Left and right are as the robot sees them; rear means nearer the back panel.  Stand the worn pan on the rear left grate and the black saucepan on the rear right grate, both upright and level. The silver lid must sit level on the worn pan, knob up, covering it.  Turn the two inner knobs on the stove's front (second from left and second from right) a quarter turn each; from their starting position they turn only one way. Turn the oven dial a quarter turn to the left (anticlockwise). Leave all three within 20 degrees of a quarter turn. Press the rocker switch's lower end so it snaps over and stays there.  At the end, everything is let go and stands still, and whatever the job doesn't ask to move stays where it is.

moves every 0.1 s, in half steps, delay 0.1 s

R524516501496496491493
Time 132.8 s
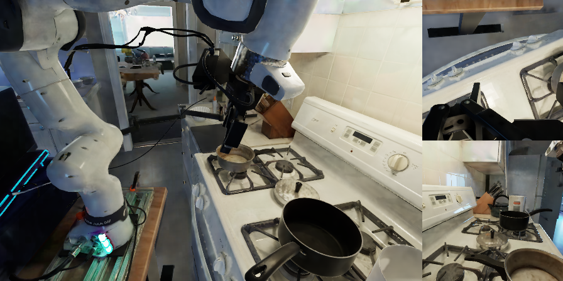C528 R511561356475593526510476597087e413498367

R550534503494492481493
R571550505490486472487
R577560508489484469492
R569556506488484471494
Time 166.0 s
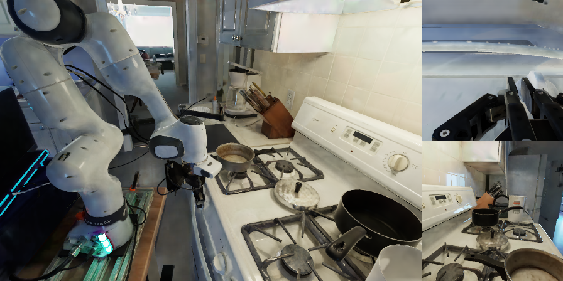C528 R494648391506600501473500596013e415498380

hold
R499500506
R496498512
R496498516
R494498520
R495498522
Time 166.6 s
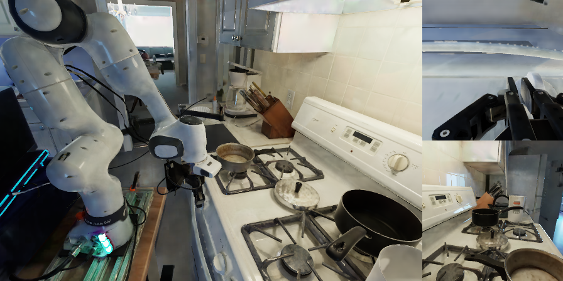C528 R494649392506600501472500596013e415498381

R494498524
R493498526
R493498530
R492498532
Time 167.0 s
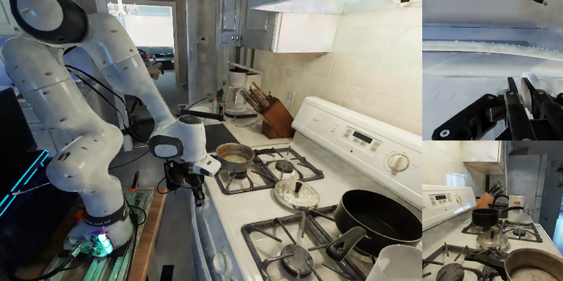C528 R493649393506600501471501596013e415498381

R492498534
R491498536
R491498536
R492500529e495502509
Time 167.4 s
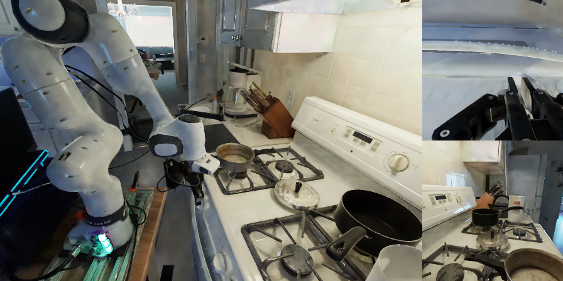C528 R493649395506600501471501596013e414498381

R493504528e500502509
R493506521
R495508513
R496510507
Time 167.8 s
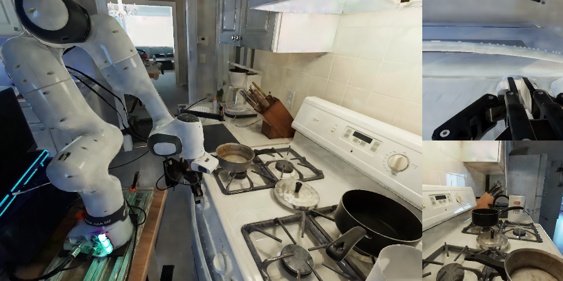C528 R492649397507600501471501596013e414498382

R497512505
R498514504
R497514501
R497516501
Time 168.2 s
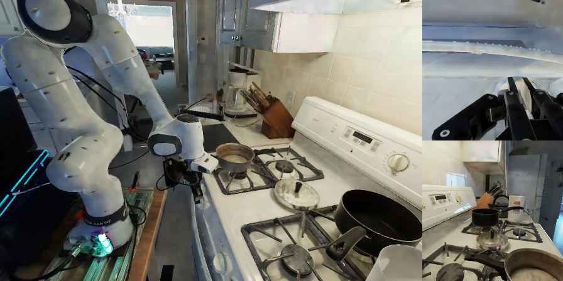C528 R492650398507600501471501596013e415498382

R500500500500500500500
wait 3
R504474502
R508448502
R519416503
R529388506
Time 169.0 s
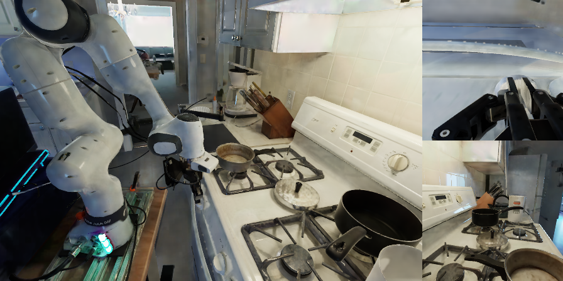C528 R493647398506600501472500596013e410499383

R540372505
R546368501
R534402495
R518438491
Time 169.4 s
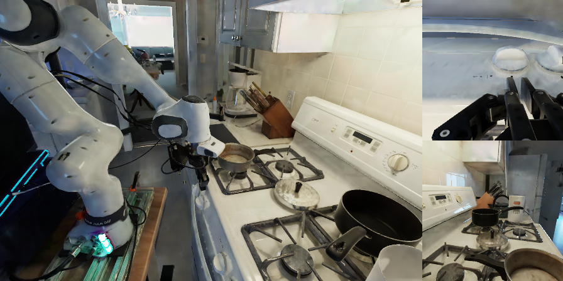C528 R499630400508600503471499596013e397501383

R504470488
R498486490495500504500
R498488490495500504500
R497488492
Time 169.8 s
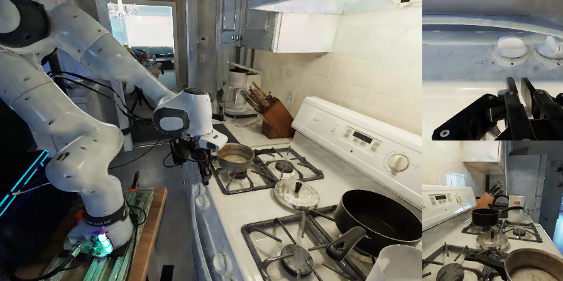C528 R500628399508600502471500596013e394503383

R500488496
R501490498
R502492501
hold
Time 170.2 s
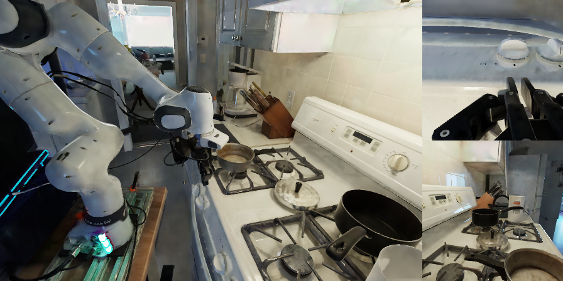C528 R500627399507600501470501595013e393503383

hold
hold
hold
hold
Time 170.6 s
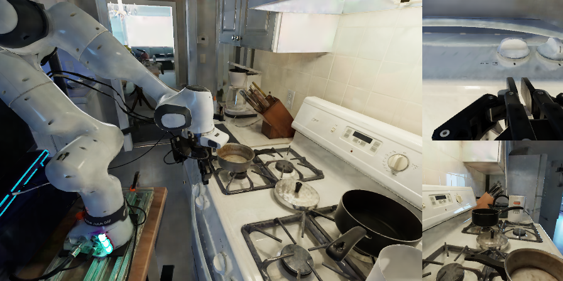C528 R500626399507600501471501596013e393503383

R504474497
R508446493
R521408490501498498500
R531380489504496497500
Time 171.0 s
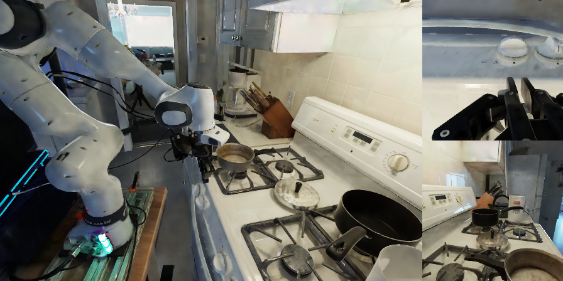C528 R501621398506600501471501596013e391504383

R555384502510486494500
R578396515515474492500
R588434530519464494509
R593466537521460495509
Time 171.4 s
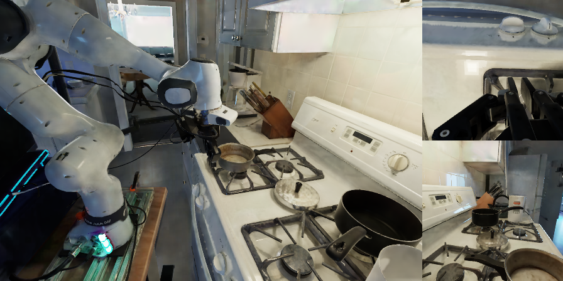C528 R509603399511599506465498594017e389504382

R578492536519466498506
R583504545521464498500
R591504554525462495500
R583504554523468494500
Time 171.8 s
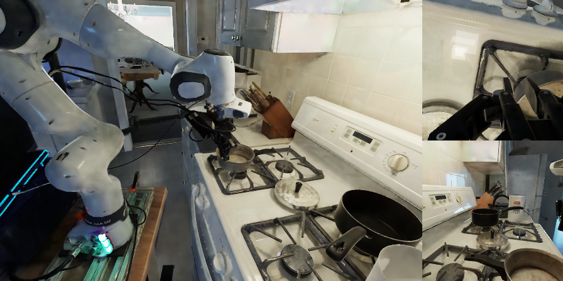C528 R521600403511598516448492585023e400500379

R586502556525468495508
R584502555523468494508
R583502554524468492506
R566506543519476494500
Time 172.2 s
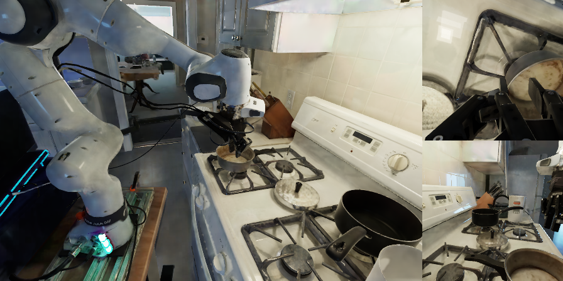C528 R529599407510597524438487578031e409498377

R559508537519480494505
R551506536516482495500
R550504535517484493500
R544504532514484494500
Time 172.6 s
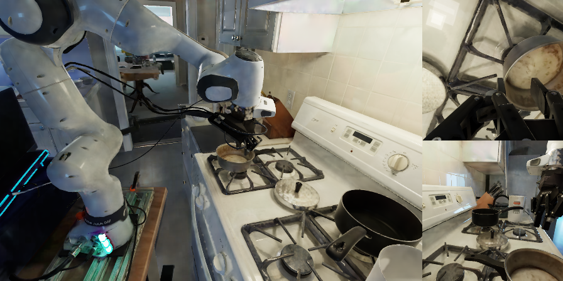C528 R535598410509595529432484572036e417497376

R539506529514486494500
R535506527513488496500
R533506528513488496500
R533506528513488496500
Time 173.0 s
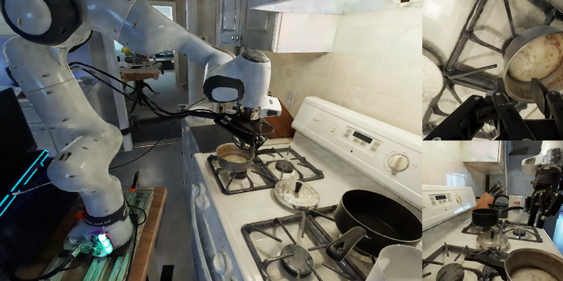C528 R539598412509594533428483568036e421497375

R531506527512488495500
R524508524511490497500
R519510521510492498500
R513510518510494498500
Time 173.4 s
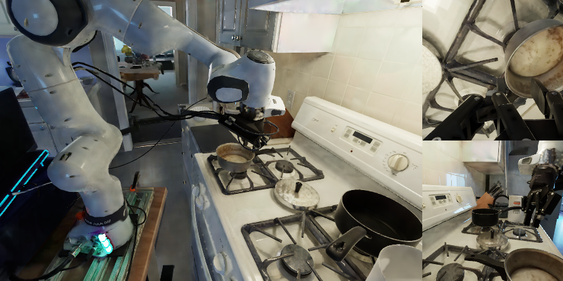C528 R541598413508594534427483566036e423497375

R511508517510496498500
R510508516508496497500
R509508518508496497500
R509508514505496498500
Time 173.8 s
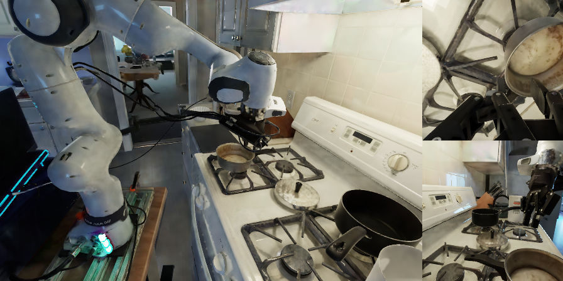C528 R541598414508593536426481565036e424497375

R509506509
R509504505
R508502502
R504500500
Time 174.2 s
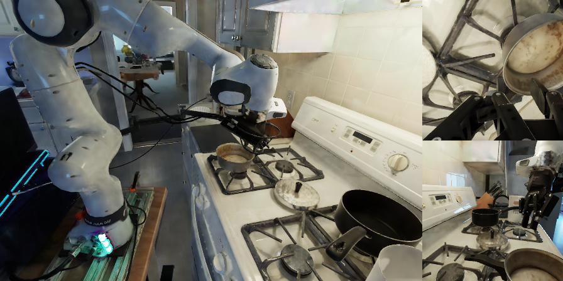C528 R542599415508592538425480563036e426497375

hold
hold
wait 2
R501524507
R503548515
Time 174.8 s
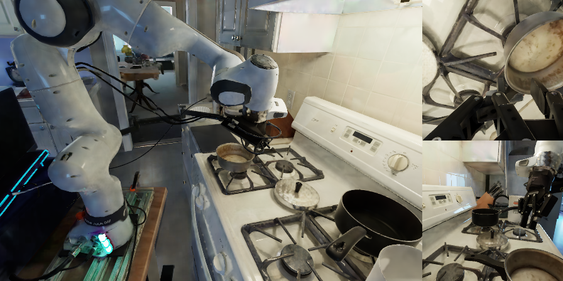C528 R543599415509592538425481563036e427497375

R504572522
R502584523
R499574520
R498562517
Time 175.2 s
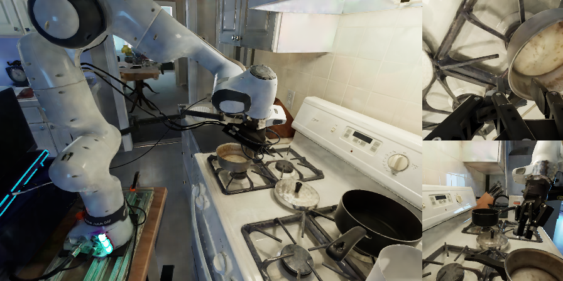C528 R544608419508592538425481564036e432498375

R497548514
R496540512
R495534511
R494526508
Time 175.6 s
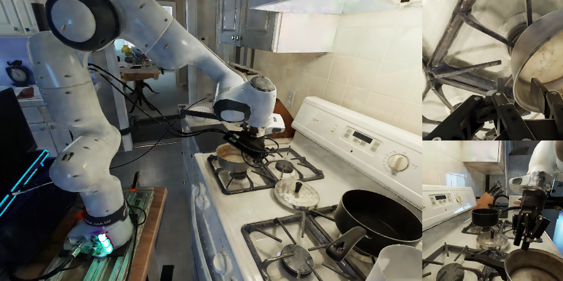C528 R545615421508592538425481564036e437499376

R494522508
R492522507
R492522507
R492522507
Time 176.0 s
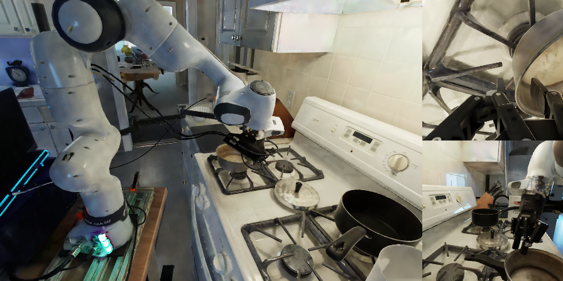C528 R546617422508592538425481564036e439499376

R492524507
R491518504
R490514502
R491508500
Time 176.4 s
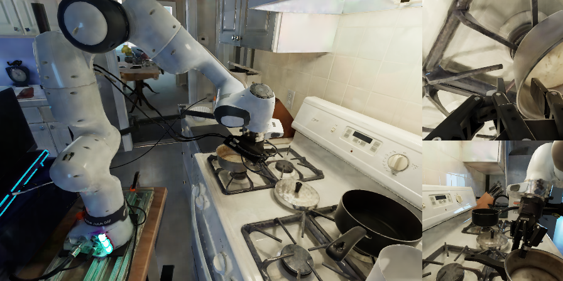C528 R546619422508592538425481564036e440500377

R491506500
R491506500500500500464
R491506500500500500464
R491504500500500500468
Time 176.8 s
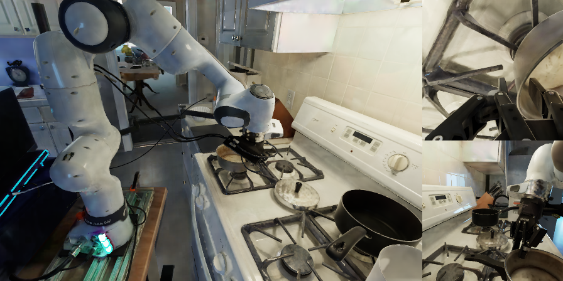C528 R545619423508592538425481564022e441500377

R492504498500500500478
R495500497500500500488
R497500496500500500494
R497498496500500500494
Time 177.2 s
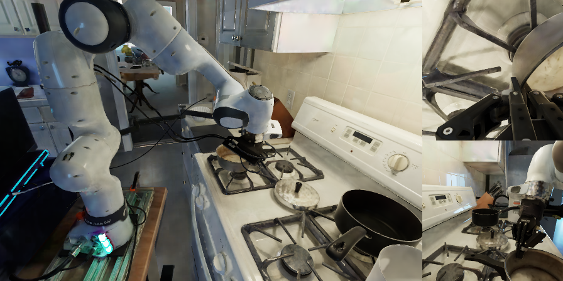C528 R545620423508592538425480564006e441500377

R497500496500500500494
R497500496
R497500496
R497500496
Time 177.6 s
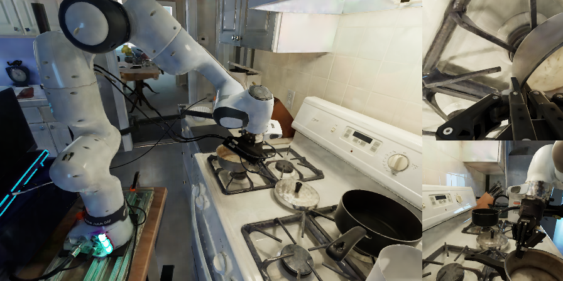C528 R545620423508592538425480564006e440500377

R497500496
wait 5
R500472500
R500444500
R510428503498512499494
R522418505500524500494
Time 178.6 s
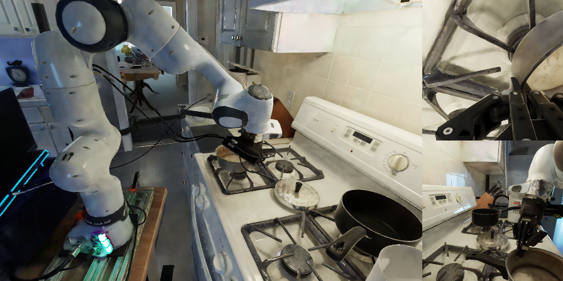C528 R545617422509592538426481564005e438499377

R535432507499540502495
R544452511498548504495
R553470511498554504495
R560480515499558502495
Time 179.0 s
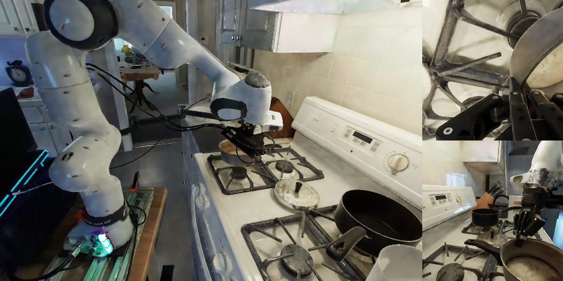C528 R548611422516592535440481577005e435499377

R564484515500558500495
R568488517500558500495
R570490516502558501495
R572490517502560501495
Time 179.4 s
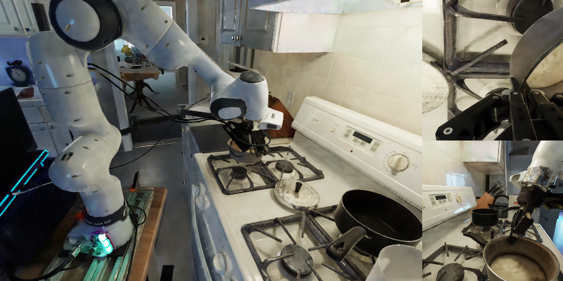C528 R554611423525592529463482591005e437499377

R576488519502560501495
R577486521503560499495
R578486522505560498495
R580486523505560498495
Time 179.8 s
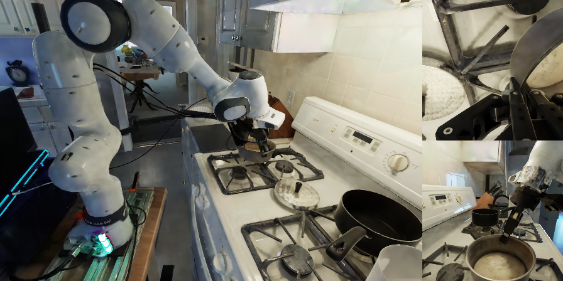C528 R560611423532593520489483598005e441500378

R580486523505560498495
R582486524504560497495
R595486526504554497495
R603488526504548497495
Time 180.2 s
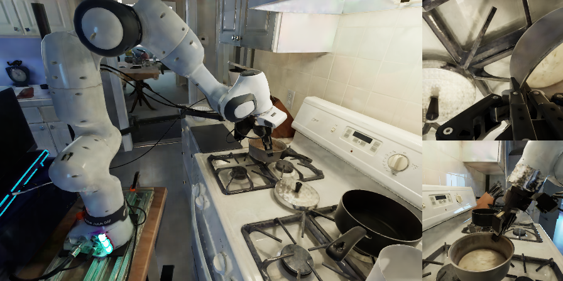C528 R567611424536593511516483597005e447502378

R612490526503536499495
R616490524503524499495
R609496520500516500495
R599502517500512500495
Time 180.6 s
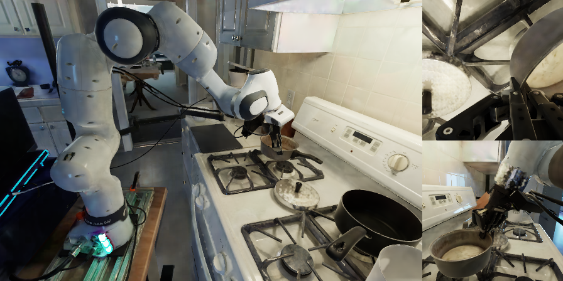C528 R579611427538592508527481594005e455505379

R573512515498510499495
R554518514498508499495
R537520510498508499495
R529518508498508499495
